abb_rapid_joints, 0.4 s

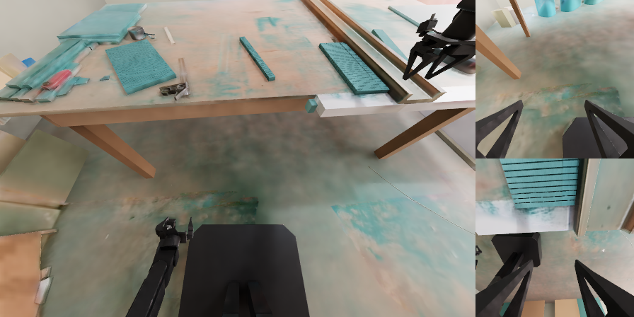R joints -98 47 113 -38 -106 13 89, 649 -514 115, -10 -1 -100, 3 -100 0, 65. L joints -28 -8 3 71 1 1 15, 303 298 -350, 84 8 -53, 0 -99 -15, 100. Torso joints 120. Base. Camera 220 25 362, 50 0 -87, 0 -100 0
T_ROB_R: MoveAbsJ [-97.8,47.2,113.5,-38.3,-105.5,12.7,88.8], vmax, fine, tool0;
T_ROB_R: g_MoveTo 65.5;
T_ROB_L: MoveAbsJ [-28.0,-8.1,3.4,70.6,0.6,0.7,14.7], vmax, fine, tool0;
T_ROB_L: g_MoveTo 99.6;
Set_torso [120.0];
Set_base [0.0,0.0,0.0];

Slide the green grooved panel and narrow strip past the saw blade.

T_ROB_R: g_MoveTo 65.3;
T_ROB_L: g_MoveTo 99.4;
Set_base [13.1,-14.9,1.7];
